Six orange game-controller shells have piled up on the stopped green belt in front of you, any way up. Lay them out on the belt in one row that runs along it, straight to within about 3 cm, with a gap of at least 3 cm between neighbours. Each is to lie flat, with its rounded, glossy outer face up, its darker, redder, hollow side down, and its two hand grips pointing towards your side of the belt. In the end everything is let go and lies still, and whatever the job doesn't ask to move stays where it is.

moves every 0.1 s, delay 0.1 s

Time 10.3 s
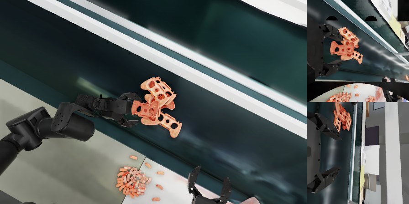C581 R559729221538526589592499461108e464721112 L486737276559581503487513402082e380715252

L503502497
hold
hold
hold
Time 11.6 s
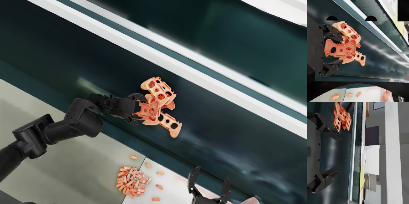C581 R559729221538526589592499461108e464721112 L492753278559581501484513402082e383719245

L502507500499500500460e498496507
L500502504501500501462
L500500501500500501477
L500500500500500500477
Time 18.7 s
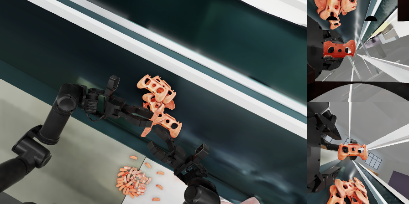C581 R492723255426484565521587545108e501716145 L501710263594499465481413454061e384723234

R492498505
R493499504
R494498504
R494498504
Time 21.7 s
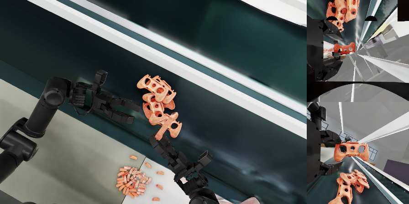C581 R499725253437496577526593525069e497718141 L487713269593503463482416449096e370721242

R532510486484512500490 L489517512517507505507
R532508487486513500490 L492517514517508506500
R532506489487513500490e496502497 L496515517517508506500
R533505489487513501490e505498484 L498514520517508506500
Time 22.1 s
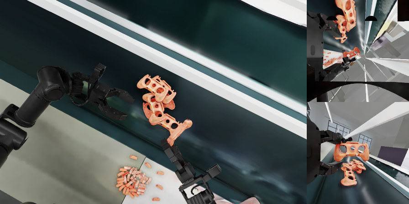C581 R511729248451515586529596499069e495719139 L482721274588519456482428433105e364714253

R531512486484512500490 L499515521517508506500
R528514485484512500490 L499514522517507506500
R528512486485511500490e511491469 L498514521517507506500
R528512486484511500490e512489471 L498514522517508506500
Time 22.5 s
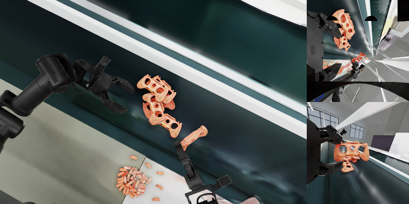C581 R525731244467533589526593475069e497718132 L481728283580538454479445419105e365705264

R527514484483511499490 L499514522517508506500
R525511486485511500490 L499513522517507506500
R527510486485511500490 L500512523517507506500
R528510487485511499490 L501511524517508506500
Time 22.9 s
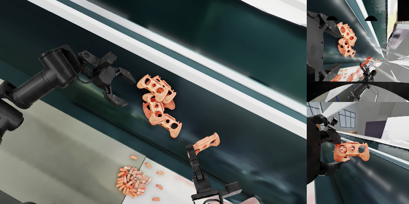C581 R537735238482553583519585450069e501715125 L481734292572555458474465410105e368698270

R529509487485512499490 L503510524517508506500
R528507488485512499490 L504509524517507505500
R528506489485511499490 L504508524517507505500
R529506489485511499490 L504509525516508506500
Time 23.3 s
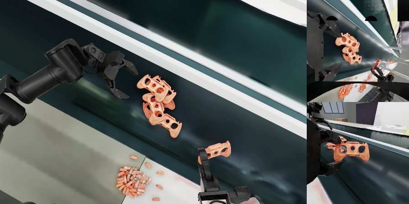C581 R549740232496570571509571430069e503713125 L481739302562571466466485407105e374691274

R530506489486512499490 L505508524516507506500
R530506489486512500490e520486503 L504507524515506506500
R530507489485512500490e524482503 L503505517511505504500
R531508486484511499490 L503502511507504502500
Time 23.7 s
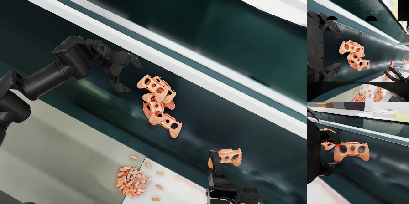C581 R560742227507584554495555416069e509710128 L483743311554581477458503409105e381686275

R530508488484511499490 L501501506504502501500
R531507488485512499490 L501499502
R530506489485512499490e523478513
R531507488485512499490e525475513 L501498500
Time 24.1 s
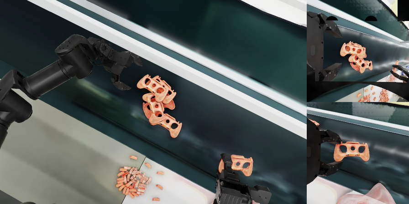C581 R572746221514593533480535408069e516704135 L483744313552583480455506411105e383685276

R533507485484512499490 L501498500
R531507487484512500490
R530506489485512499490
R531506486485511498490
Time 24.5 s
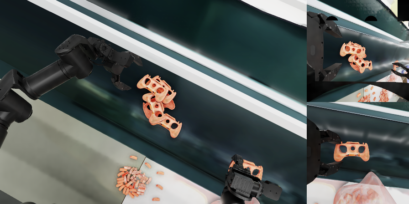C581 R584749216518598509464514408069e524695143 L483744313552583480455506411105e383685276

R525512488488509499490
R520518490490508500490
R510523496495504500490e501493518
R503525499e500497508
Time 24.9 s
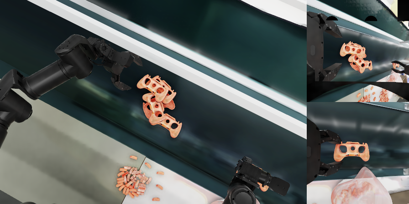C581 R593755212518598492454501411069e528688152 L483744313552583480455507411105e383685276

R502518496498501499533
R501511495498501500533
R500504500500500500529
R501502499500500500514
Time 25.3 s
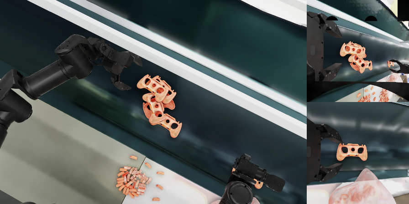C581 R593761212519598490453500412092e528688154 L483744313552583480455507411105e383685276

R501497498
R500491498
R500479499
R500472499
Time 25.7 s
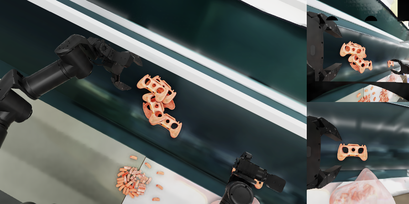C581 R592759212518598490454500411101e528687154 L483744313552583480455507411105e383685276

R502479500e508488492
R502482500e509486493
R503483496
R503483498
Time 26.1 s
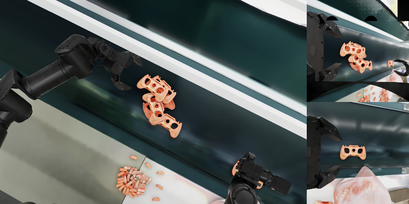C581 R592750212518598491453500412101e531683151 L483744313552583480455507411105e383685276

R502486498
R503488497
R503492497
R502494498
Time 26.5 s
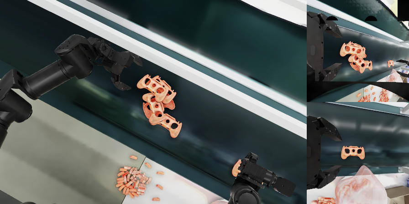C581 R592745212518598491453500412101e533679150 L483744313552583480455507411105e383685276

R501494498
R502493498
R503493497
R502494497
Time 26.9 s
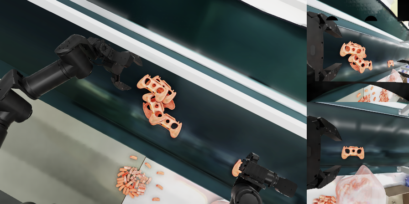C581 R592743213518598491454500411101e534677149 L483744313552583480455507411105e383685276

R502496497
R502498498e502494498
R502500498
R503500497
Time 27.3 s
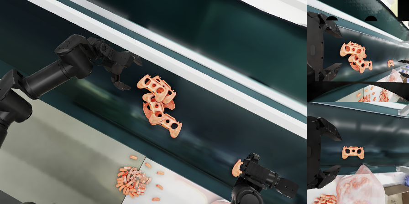C581 R592741213518598491453500411101e534675149 L483744313552583480455507411105e383685276

R502500498
R502500498
R501500498
hold
hold
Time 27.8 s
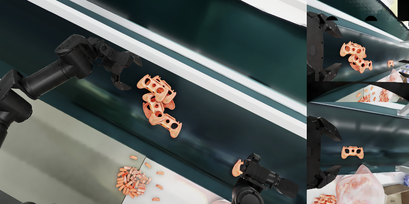C581 R593741212518598490453500412101e535675148 L483744313552583480455507411105e383685276

hold
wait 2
L501504500499500500500
L502508500497501500500
L506518498496502500500
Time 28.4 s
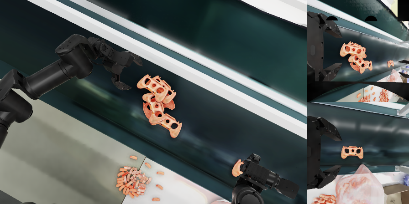C581 R593741212519598490453500412101e535675148 L484745313552583479455506411105e384685275

L509524497495502500500
L510527495496501500500
L510525495
L509519496
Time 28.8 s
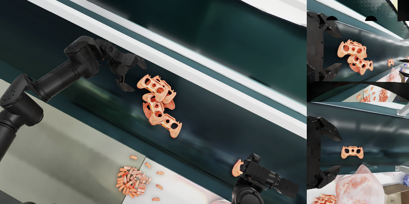C581 R593741212519598490453500412101e535675148 L488753312552581474453502412105e394685273

L507514496
L504508498500500500460
L502505498500501500460
L501502499500501500460
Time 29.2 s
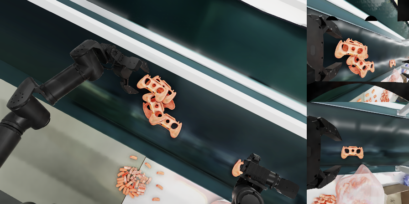C581 R593741212519598490453500412101e535675148 L490758310552581474453501412093e400685270

L501500500500500500460
L500500500500500500468
L500500499500500500468
L500497499500500500468
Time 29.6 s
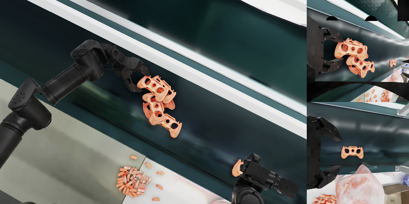C581 R593741212519598490453500412101e535675148 L490758310552582474453502412069e400685270

L500494499
L499486500
L499480499
L499477500
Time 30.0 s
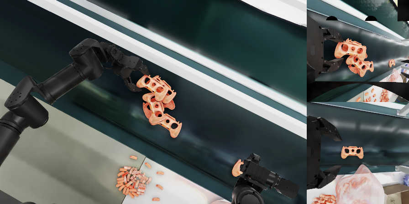C581 R593741212519598490453500412101e535675148 L490755311551582474453502412069e397685271

L500477499
L500481500
L501485500
L500493499
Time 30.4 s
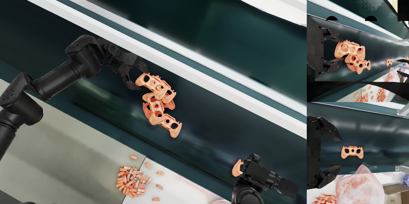C581 R593741212519598490453500412101e535675148 L489747311551582474453502412069e393684273

L500497500
hold
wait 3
L496499500
L491500501
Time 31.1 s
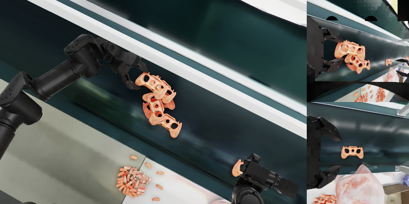C581 R593741212519598490453500412101e535675148 L489746311552582474453502412069e392684274

L479502503500499502490
L471503503
Re503490499 L466502503500498501490
Re504488499 L465503503500498502490
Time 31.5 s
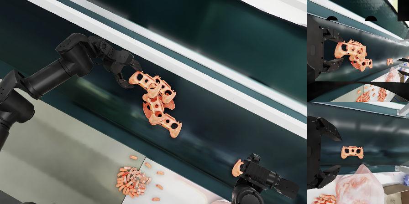C581 R592742212518598491453500412101e535674148 L480746313551582475454501411069e383685276

R503498498 L465503503501498502490
R500500501 L466502503
R498502500 L465502503501499502490
R499502500 L465502503
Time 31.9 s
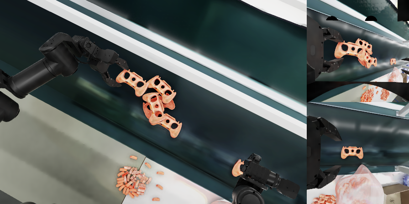C581 R593741212519598490453500412101e536672148 L466747315549584477456501410069e369686276

Re503489499 L466502503500499501490
Re504487499 L464503504500498502490
R499498500499498499500 L465503503501498502490
R492499504500495500500 L465502503e473503493
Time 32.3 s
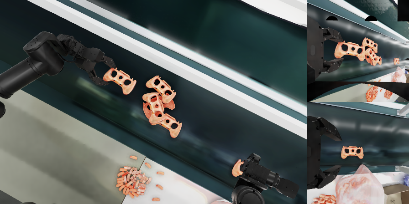C581 R593741212519598490454500411101e536669148 L451747317548585479458501409069e357686276

R483501509500488501500 L464503504501498502490e475502492
R478502511499484501500 L465502504
R473503514498482502500 L465502504500498502490
R472503515499481502500e503490498 L465503504
